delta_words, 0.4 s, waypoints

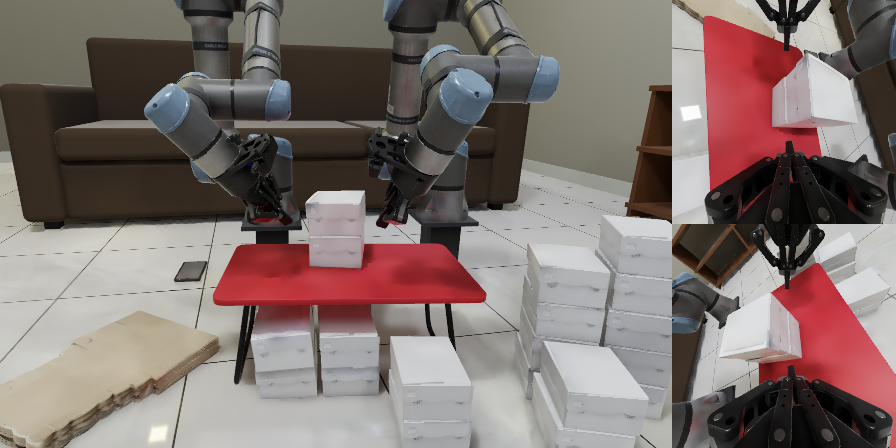R -99 242 848, 59 73 35, -10 50 -86, 0. L 96 238 825, -32 80 50, 9 -50 86, 1. Camera 569, 0 28 96, 100 -1 0

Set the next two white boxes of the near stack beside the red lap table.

R right 11 down 28 away 41 tipaway 0 close 1 L down 28 away 42 tipaway 0 close 1
